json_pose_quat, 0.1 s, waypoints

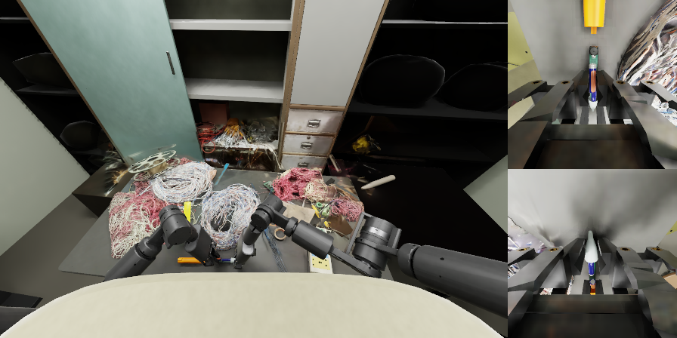R 387 71 20, 1 27 -96, -100 2 -1, 17. L 386 157 37, -1 -24 -97, 100 0 -1, 9. Base. Camera 115 -1 800, 73 0 -68, 0 -100 0
{"right": {"position": [0.387, 0.071, 0.020], "rotation": [0.100, -0.693, 0.707, 0.094], "gripper": 0.017}, "left": {"position": [0.386, 0.157, 0.037], "rotation": [0.084, 0.703, 0.701, -0.089], "gripper": 0.009}, "base": [0.000, 0.000, 0.000]}

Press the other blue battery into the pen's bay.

{"right": {"position": [0.386, 0.072, 0.021], "rotation": [0.104, -0.693, 0.706, 0.099], "gripper": 0.000}, "left": {"position": [0.385, 0.158, 0.031], "rotation": [0.083, 0.702, 0.702, -0.087], "gripper": 0.005}}
